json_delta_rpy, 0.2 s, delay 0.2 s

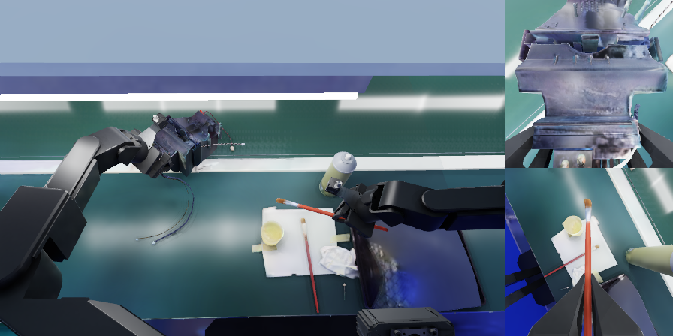R 340 -60 182, 15 40 -90, 89 -46 -5, 8. L 531 381 147, 33 -32 -89, -69 -72 1, 77. Camera 95 177 896, 47 -5 -88, -4 -100 4

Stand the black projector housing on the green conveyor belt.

{"right": {"position": {"x": -5.8, "y": -45.9, "z": -12.0}, "rotation": {"roll": 1.5, "pitch": -2.1, "yaw": -0.3}, "grip": 0.00}, "left": {"position": {"x": 39.6, "y": -24.2, "z": -1.4}, "rotation": {"roll": 0.1, "pitch": 0.0, "yaw": 12.7}, "grip": 0.36}}
